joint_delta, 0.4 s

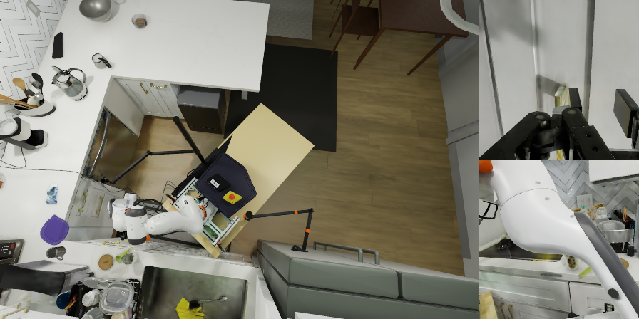R joints -24 41 -32 -122 99 92 -67, 479 -299 -97, 80 48 -35, 29 20 94, 33. Camera -145 292 1781, -21 -19 -96, -68 74 0

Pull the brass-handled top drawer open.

R426617570609612449488501
